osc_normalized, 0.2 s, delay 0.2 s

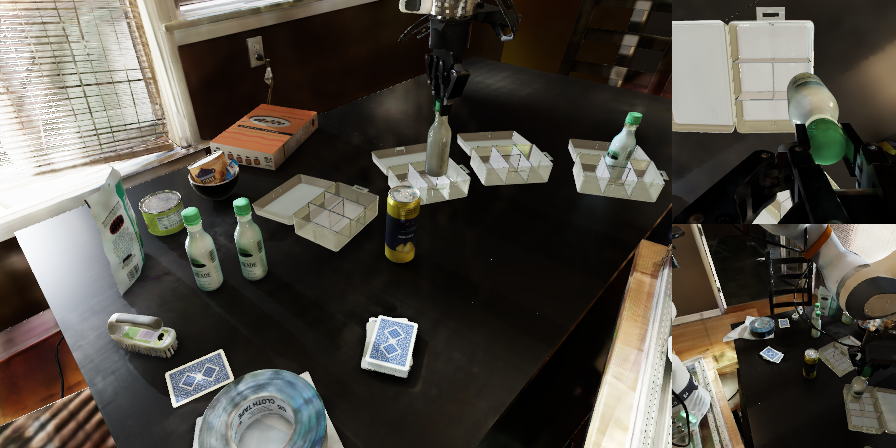R 514 -268 225, -1 -1 -100, -78 63 0, 28. Camera 195 495 546, 49 -63 -60, -80 -60 -3

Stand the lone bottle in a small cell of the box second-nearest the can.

[-0.005, -0.020, -0.016, 0.000, 0.000, 0.000, 1.00]
